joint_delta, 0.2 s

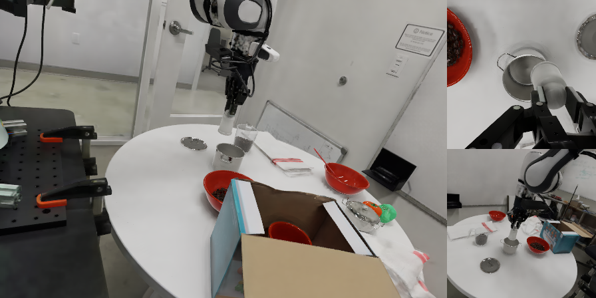R joints 16 28 -5 -118 2 147 21, 589 119 190, 3 0 -100, 19 98 1, 27. Camera 126 -512 429, 55 72 -43, 84 -48 26

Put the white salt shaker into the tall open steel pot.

R481529504537502478469473
